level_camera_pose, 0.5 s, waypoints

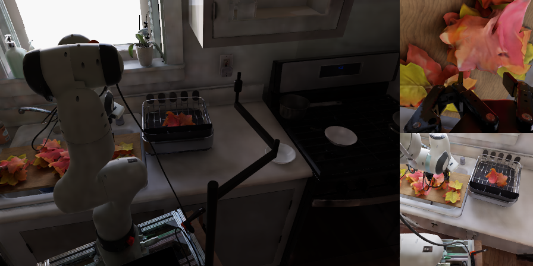R -407 848 1031, -9 99 9, -55 -12 83, 66. Camera 936, 0 61 79, 100 -1 0
R398712508491599509445488583066

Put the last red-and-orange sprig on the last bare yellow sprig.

R401699507491599509444487582066
